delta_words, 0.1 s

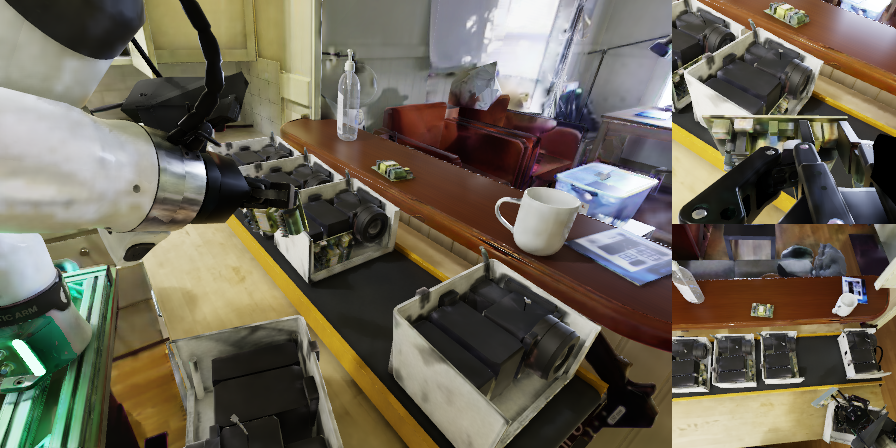R -66 205 438, 46 42 78, 88 -15 -44, 24. Camera 496, 2 49 87, 100 -3 0

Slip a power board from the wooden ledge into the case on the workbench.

R left 43 down 24 near 60 tipaway 1 cw 13 tipleft 9 close 24
